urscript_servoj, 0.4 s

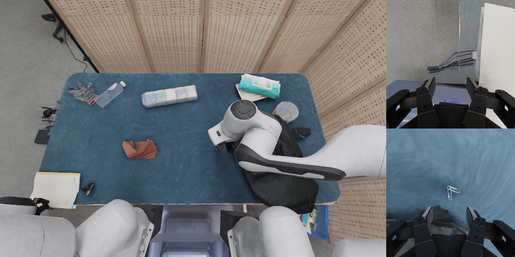R joints 102 -48 -93 -151 -69 127 -98, 376 -127 81, 0 -1 -100, 88 47 0, 52. L joints 48 13 34 -160 -15 169 -43, 7 619 17, -8 0 -100, 99 7 -8, 50. Camera 134 2 851, 36 2 -93, 8 -100 0
servoj([1.7859, -0.8359, -1.6314, -2.6336, -1.2023, 2.2196, -1.7122]) # right
rq_move(99) # right
servoj([0.8313, 0.2199, 0.5954, -2.7924, -0.2673, 2.9550, -0.7467]) # left
rq_move(105) # left

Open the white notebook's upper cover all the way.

rq_move(98) # right
servoj([0.5965, 0.1152, 0.8174, -2.8041, -0.0448, 2.8676, -0.9751]) # left
rq_move(104) # left
